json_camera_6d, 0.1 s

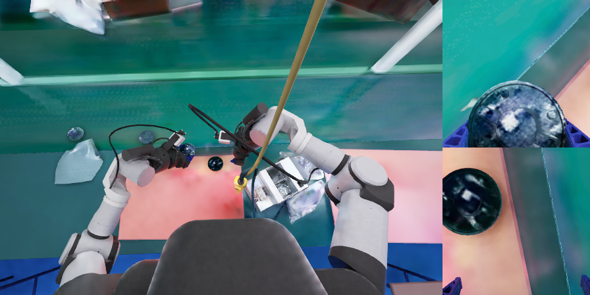R 50 13 830, -40 28 87, 13 -93 35, 93. L -148 15 845, 48 -21 85, 73 63 -26, 69. Camera 855, 0 -37 -93
{"right": {"position": [0.050, 0.013, 0.830], "rotation": [-0.908, -0.255, -0.333, 0.131, -0.927, 0.352], "gripper": 0.093}, "left": {"position": [-0.148, 0.015, 0.845], "rotation": [0.484, -0.745, -0.460, 0.731, 0.632, -0.256], "gripper": 0.069}}

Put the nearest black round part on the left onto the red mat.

{"right": {"position": [0.106, -0.019, 0.836], "rotation": [-0.856, -0.426, -0.292, 0.326, -0.884, 0.334], "gripper": 0.093}, "left": {"position": [-0.121, 0.055, 0.836], "rotation": [0.542, -0.689, -0.482, 0.646, 0.708, -0.285], "gripper": 0.027}}
